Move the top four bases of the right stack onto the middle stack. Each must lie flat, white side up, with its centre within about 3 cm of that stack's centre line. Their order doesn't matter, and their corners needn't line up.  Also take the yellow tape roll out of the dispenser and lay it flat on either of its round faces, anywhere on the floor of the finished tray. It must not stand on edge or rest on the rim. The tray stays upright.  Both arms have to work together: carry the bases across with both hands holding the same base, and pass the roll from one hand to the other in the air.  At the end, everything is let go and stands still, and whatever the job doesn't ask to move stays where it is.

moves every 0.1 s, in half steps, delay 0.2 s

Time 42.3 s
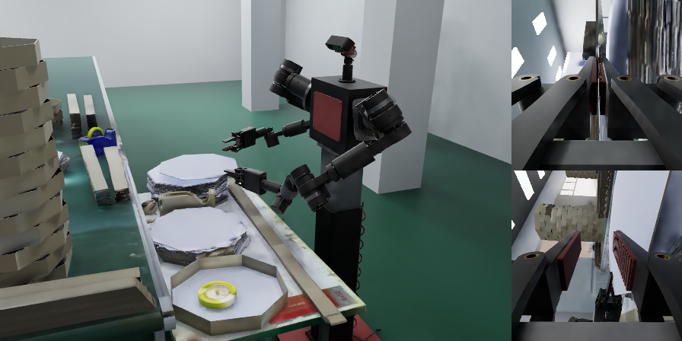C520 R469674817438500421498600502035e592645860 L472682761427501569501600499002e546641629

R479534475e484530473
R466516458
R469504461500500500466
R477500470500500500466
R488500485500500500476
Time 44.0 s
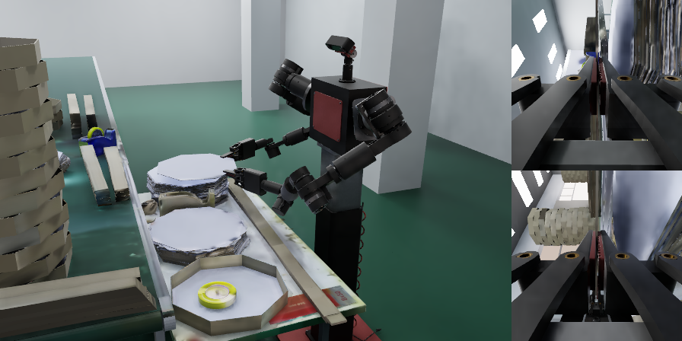C520 R464682796438500422500600500002e591650851 L472680746426500567500600499002e545639616

R496498369502494501499 L503502369500494500499
R495498368500494500499e486514484 L503500369500494500499
R495498368499494502499e479516494 L503502369500494500499
R496498369500492500499 L505500370500494500499
R502500371500492500499 L508502371500494500499
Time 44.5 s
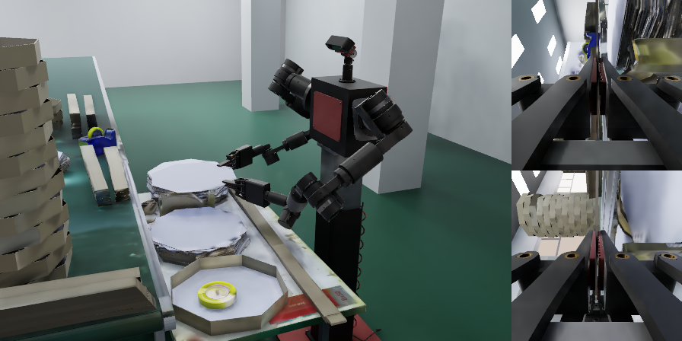C520 R462682764441500419501600500002e590653845 L473681714423501563500600499002e550634591

R505502374500494500499 L511504374501494498499
R511504376501494498499e474520484 L518508379501492498499
R516504378501494498499e469520493 L526510382499492496499
R526508382501492496499 L531512384499494496499
R528510381501492496499 L535514385501494496499
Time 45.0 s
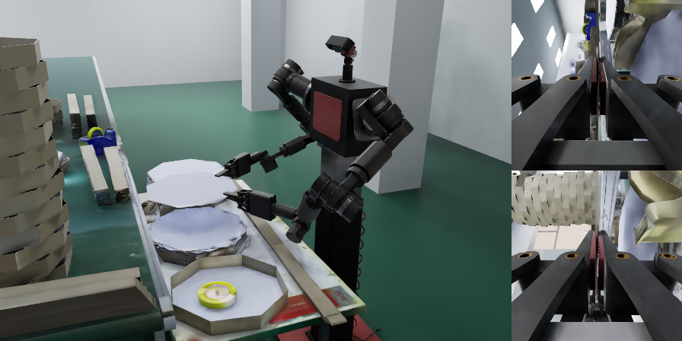C520 R464683732446502416503600500002e584659839 L477682683419502559502600500002e559627572

R525518396501494498499 L531522396501494496499
R523524408501496498499e470518478 L528526410499494496499
R514538437501498496499e467518492 L519540437499496496499
R512548455500496494499 L513552458502498494499
R506558479 L507558481
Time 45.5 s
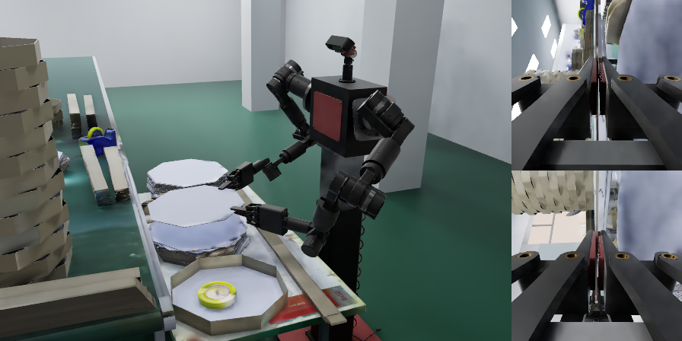C520 R469688708450504414505600501002e578663833 L484687660417504555505600501002e568622561

R501560492503500497499 L503558492501500496499
R499548497e478508507 L500548500
R500536500e474510518 L499536502
R502522501505498498519 L501520503496500494519
R502510501510498497519 L504510501491500490519
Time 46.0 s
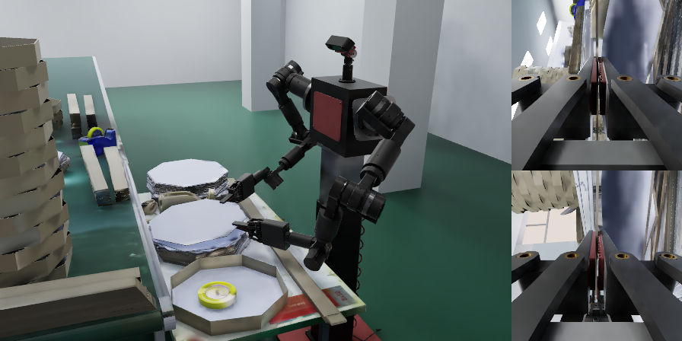C520 R470701706450506413508600502002e573665832 L485700657417506555508600502002e569625563

R504506501513498498516 L504506499486500486516
R505508504518498498505 L502508494483500483500
R512508515517498500500e466496564 L511506487486500484500
R519504524515498501500 L522502480490500488500
R529504538507500498500 L538502471494500494500
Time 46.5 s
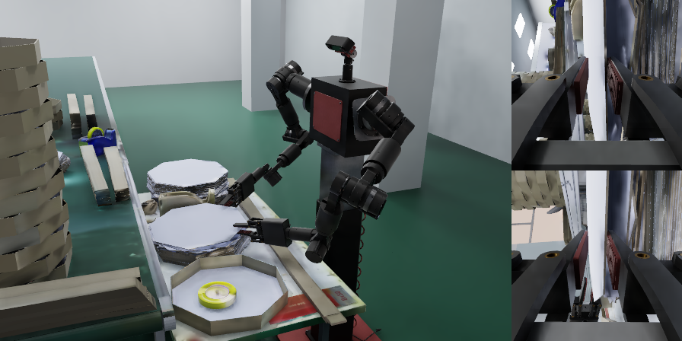C520 R471703707452518414509598515019e570665841 L487703657419522554519598489020e570620559

R537502552 L549500465
R532506548 L543502469
R522504538 L535502474
R512504519 L520502486
R502500505 L506502496
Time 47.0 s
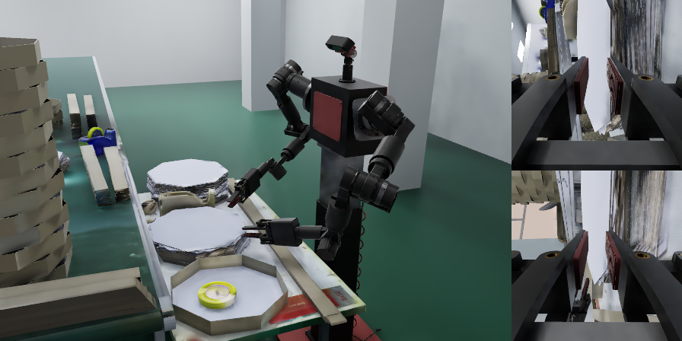C520 R478704716452521414509598519019e573660850 L497703651419526554521597485020e574615555

hold
hold
hold
R500478511495500502510 L511484506504500506517
R500452519487500506510 L519470511510500512517
R488432540491500520507 L521466537513502517513
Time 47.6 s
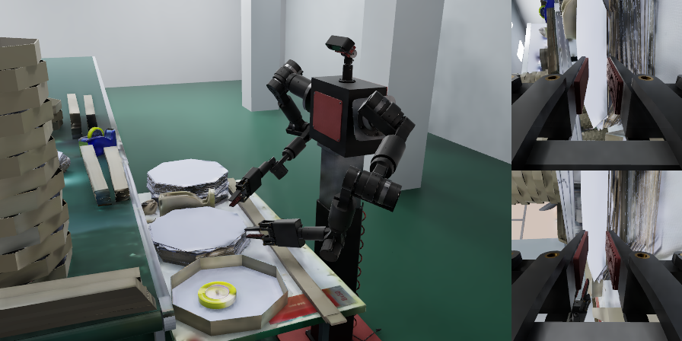C520 R479702718452519414509598517021e576659851 L498702649419524553520597486023e575617555

R477420558497500533500 L519464564513502517500
R456438580517500553500 L506476600510504512500
R439460593536500571500 L494490621506508506500
R426476603547502581500 L488494634506508502500
R421480606552502585500 L484492637506508502500
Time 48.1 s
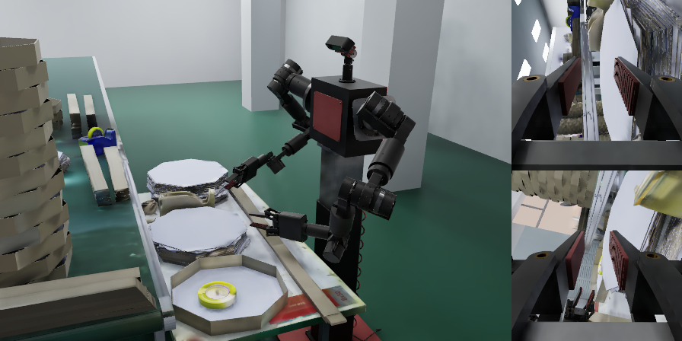C520 R470685733449506414470592525027e581656852 L501695668419509558507600494036e572627563

R420482609554502586500e487508506 L484492637506508502500
R421482607554502586500 L485494635505508504500
R419484607548504573500 L486494638505508504500
R415488605543506562500 L486494638505510504500
R410494601531508537500 L484492637506510502500
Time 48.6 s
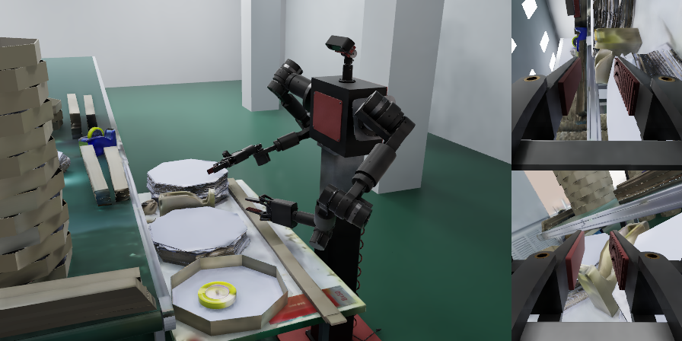C520 R450681760443505418421525557027e578657855 L496694702422505563503600497036e562640582

R407502598517510512500 L484492637503508503500
R408504596513512500500 L474496631503506503500
R406506596509514493500 L463500625504506501500
R406508596509516493500e447504530 L440504612
R406508596507516492500e443506522 L425506602
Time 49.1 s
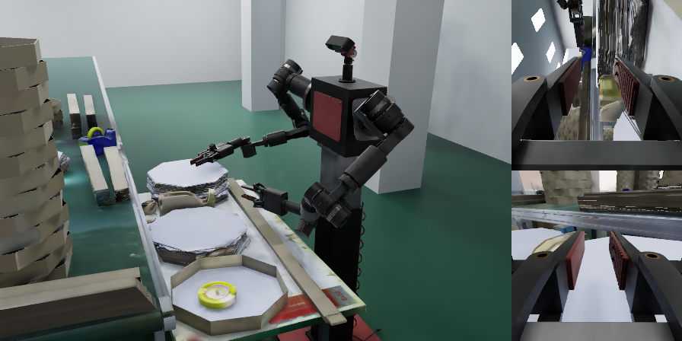C520 R427682786435511425425504566027e566660862 L489694734427501568501600499036e554646606

R404506595507514492500 L423506585
R404506595510514491500 L430504575
R409510593510514491500 L451500553
R414512590509512493500e436496519 L470498536
R431520579506508496500e444506501 L488500517
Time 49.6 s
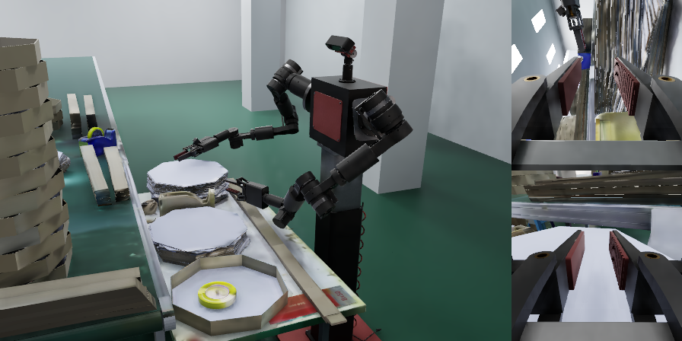C520 R404684810427522436435506576027e551659870 L472695754427500568500600500036e550646627

R446524568503506497500 L496500505
R468526548
R481522534
R492512516
R496504505
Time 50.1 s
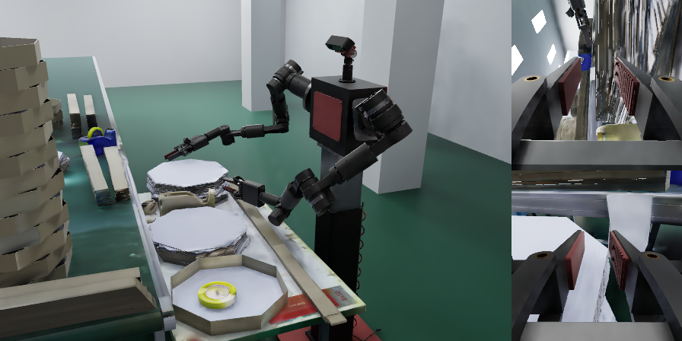C520 R392691825425527440439505579027e541658873 L470695756427500568500600499036e550646632

hold
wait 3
R509504503
R519508507
R514512507
R511518506
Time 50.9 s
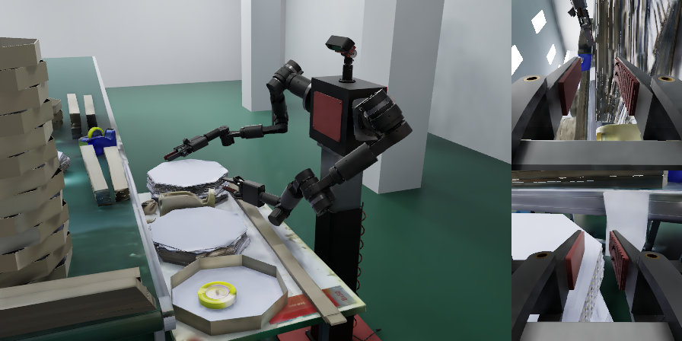C520 R393691826425526440439505579027e540659872 L470695756427500568500600500036e550646632

R510512497
R511506487
R527502467
R539502450
R546502442e553516466
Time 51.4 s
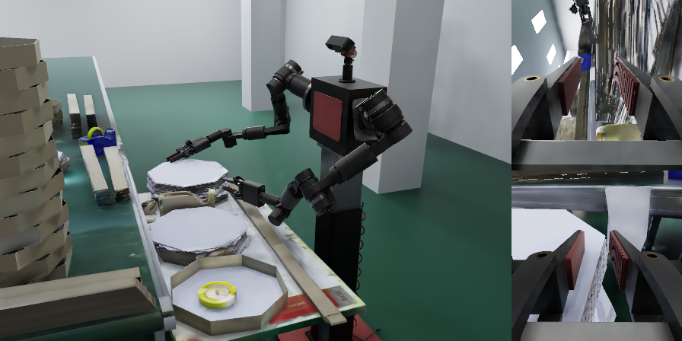C520 R396693824424526440439505579027e545660870 L470695756427500568500600500036e550646632

R550502439e555516460
R542502449
R532502458
R516502478
R507502492
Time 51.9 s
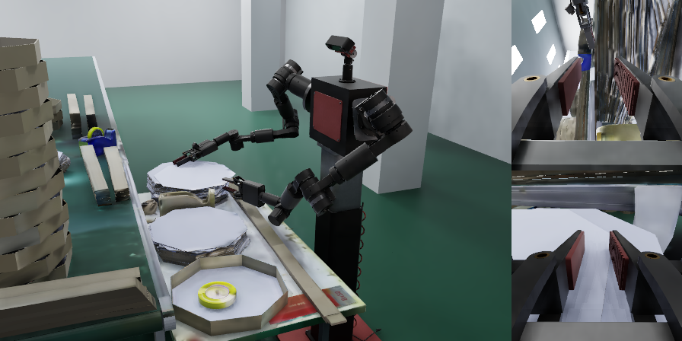C520 R406693811424526440439505579027e554662864 L470695756427500568500600500036e550646632

hold
hold
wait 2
R507478505497500508500 L500500500499500502465
R516454510493500512500 L500500500500500500464
R545440512473500499510 L500500500500500500476
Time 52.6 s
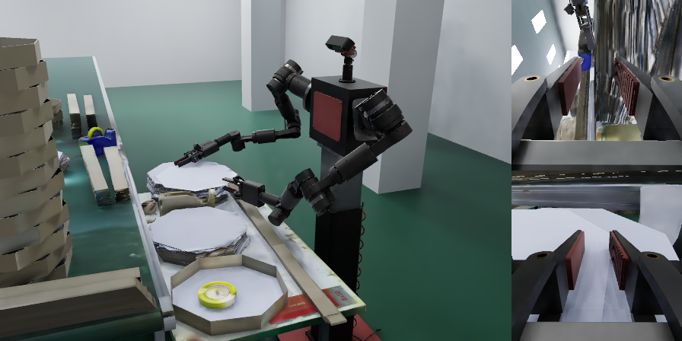C520 R408692810424524440439504579027e558662863 L470696756427501568500600499025e550645632

R568432512459498485510 L500498500499500502495
R594446511445496463507
R612458507435494445500e567458526
R624464504431492437500e572454520 L500494500
R622464504431494437500 L500486500
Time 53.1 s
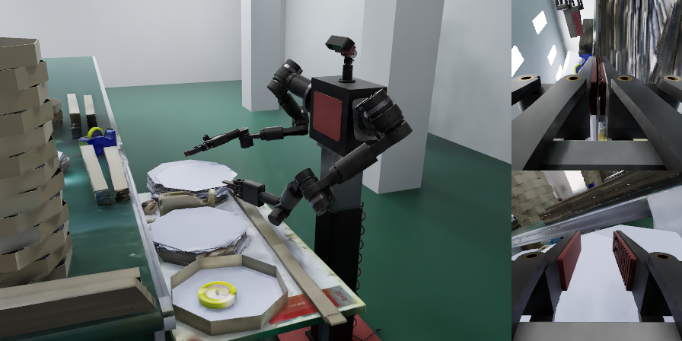C520 R427678811430514430445551566035e570656865 L470695756427500568500600500002e550645631

R622466504431494437500 L500472500
R625466503429494438500 L500458500
R616484514440498448500e566474464 L498448499
R608504526452500457500e561490443 L498446499
R579534535473504475500 L498456499
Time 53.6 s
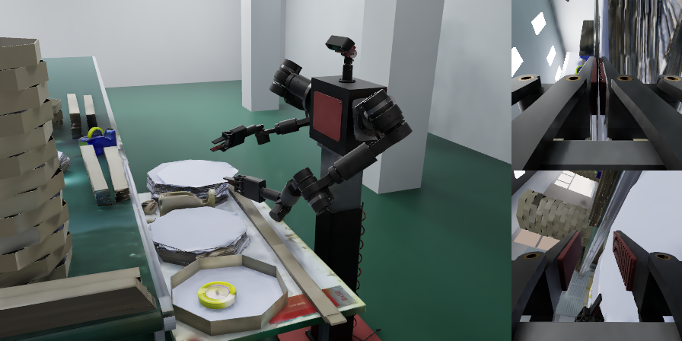C520 R459669812439504421488598514035e586645866 L471688757427501569500600499002e548643628

R557556536489508490500 L498466499
R523556513495506496500e505518463 L498482499
R497548490e488530468 L498492499
R475526470
R466512460
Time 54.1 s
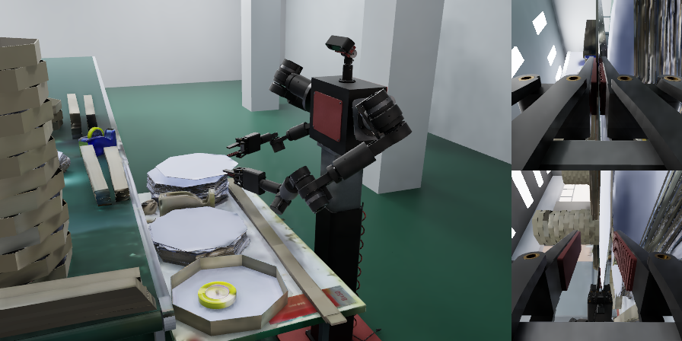C520 R470681817437501422500600500035e593646857 L470682757427501569501600499002e546641625

R471502464500502500465
R478500473500502500465
R490498486500500500477e496496511
R497500497e498492518
hold
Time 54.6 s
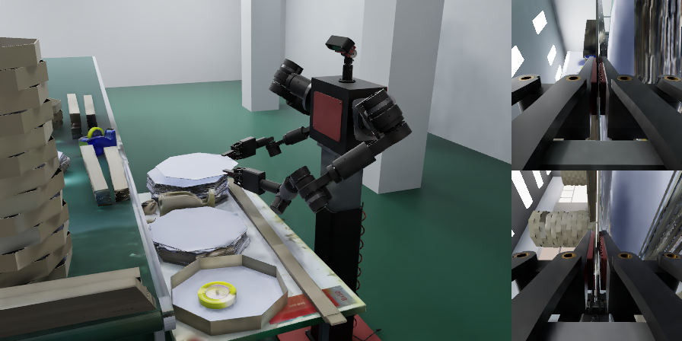C520 R464682810436501423501600500002e591650854 L470682756427501568501600500002e546641625

hold
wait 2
R499498478 L502500477
R499498457499498502499 L503500456
R499500427499496502499 L503500427500496500499
R496500405500496500499 L504500406
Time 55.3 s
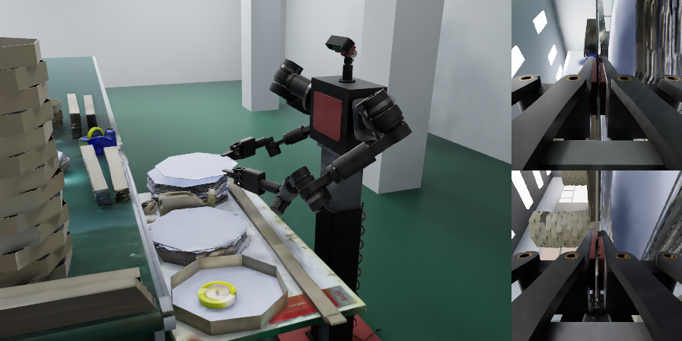C520 R464682806437500423501600500002e591649854 L470681753427501568500600499002e546640619

R497500386500494500499e504500489 L506500389503494499499
R496498375500494500499e499500496 L504500376501494498499
R498500372500494500499 L504502372501494498499
R498498372499494502499 L506502372500494500499
R498498372499494502499e482518485 L506502372500494500499
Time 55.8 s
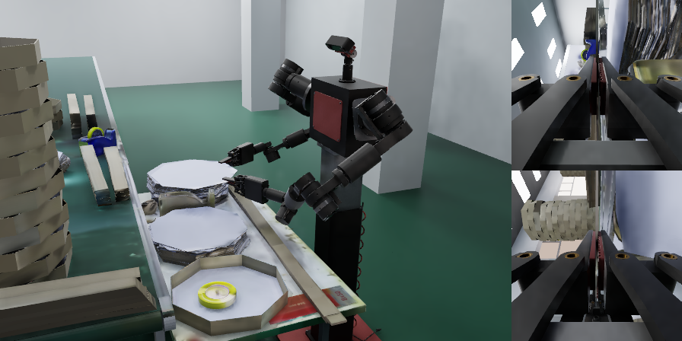C520 R463682778440501420501600500002e591651849 L472681725424501565501600500002e549637598

R496496371499494502499e476518496 L506502372500494500499
R501498373500492500499 L510502374501494498499
R507500375501492498499 L515504376501494498499
R514502380501494498499 L522506380501494498499
R520504382501494498499e476518485 L528508382501492496499
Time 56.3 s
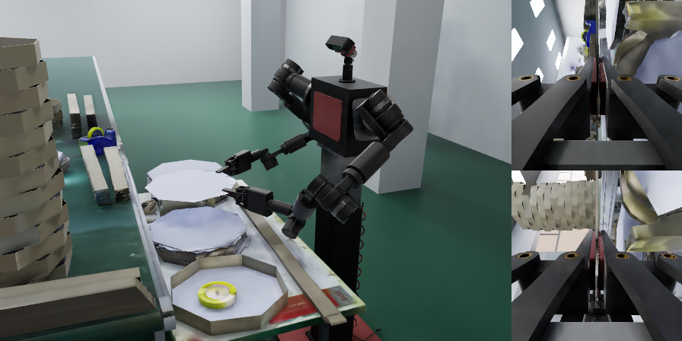C520 R463683746445501417502600500002e586656844 L475682693421501561501600500002e557630577

R523504383501494498499e470518494 L533508386501492496499
R529506385501492496499 L538510388502494494499
R526514399501494496499 L534518402500494494499
R523522413501494496499 L529524415499494496499
R514536439e471516487 L520540439501496496499
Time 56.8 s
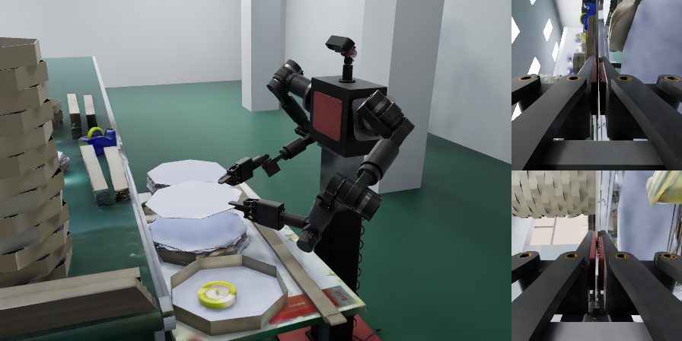C520 R469685717449503414505600501002e580661838 L483684666418503557505600501002e567623563

R509548458501498496499e470516495 L512552460501498496499
R505556481502498494499 L506558483502500494499
R502556494 L502558494
R500546500501500498499 L500546500
R498536499e479508511 L499534502501500498499
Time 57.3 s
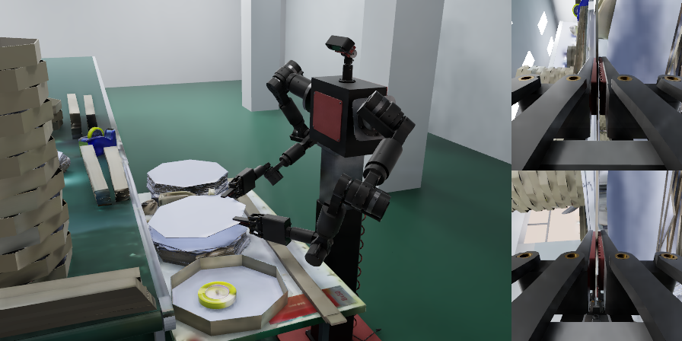C520 R471697708451506413508600502002e575664835 L486696656417506555508600502002e571624561

R500520500505500498519e472506537 L501520503496500494519
R502510501511498498519 L502510501489500490519
R505508504518498498516 L506508500485500484516
R506508506520498499505 L505506491482500481500
R517504523515498499500 L521504482486500484500
